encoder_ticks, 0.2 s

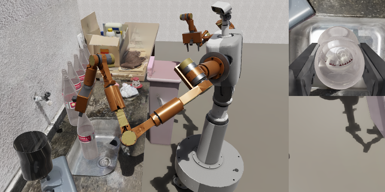R joints 147 -45 -87 -116 109 147 -11, 377 -461 168, -23 4 -97, 97 1 -23, 84. L joints 45 33 -99 -103 -57 121 -48, 555 729 246, 30 14 -94, 45 -89 1, 28. Base. Head 36 38. Camera -70 1264 862, 39 -73 -56, -88 -48 0
3725,1534,1062,730,3294,3719,1924,84,2561,2426,925,873,1398,3421,1500,28,0,0,2048,2452,2479

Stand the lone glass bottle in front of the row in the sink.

3725,1534,1062,730,3294,3719,1924,84,2667,2438,838,891,1441,3391,1548,0,0,0,2048,2451,2479
